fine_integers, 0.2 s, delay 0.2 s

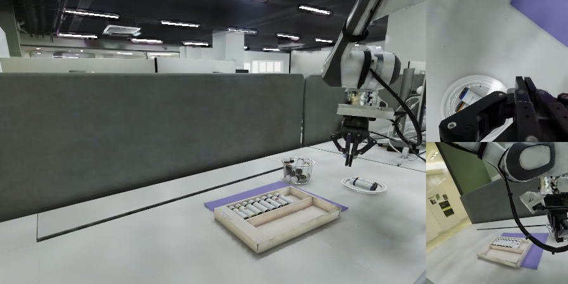R 524 -278 106, 0 15 -99, 87 49 7, 0. Camera 150 499 354, 80 -55 -22, -57 -82 -2
52376,-27799,10621,-15407,-26425,-1963,29

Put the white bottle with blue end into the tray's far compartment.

50648,-35845,9150,-4099,-31128,-401,0
